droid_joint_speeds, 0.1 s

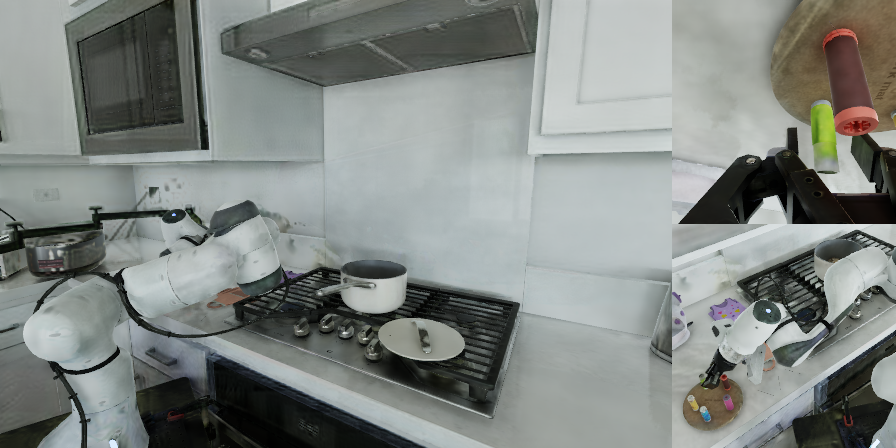R joints -30 71 91 -138 -104 133 46, 530 -267 54, 59 -18 -79, 29 96 0, 42. Camera -811 -56 465, 82 -54 -17, -55 -84 -1

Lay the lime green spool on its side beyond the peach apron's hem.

[0.00, 0.01, 0.01, 0.00, 0.00, -0.01, 0.00, 0.52]
